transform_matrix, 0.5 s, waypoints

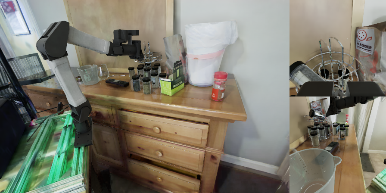R 398 253 177, 81 56 -18, 56 -83 -2, 0. Camera 138 -588 360, 25 85 -46, 94 -33 -9
matrix: 0.157 0.564 0.811 0.398 0.089 -0.826 0.557 0.253 0.984 -0.015 -0.179 0.177; gripper: 0.000

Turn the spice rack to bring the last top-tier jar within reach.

matrix: 0.127 0.759 0.638 0.437 0.136 -0.651 0.747 0.236 0.982 -0.008 -0.186 0.174
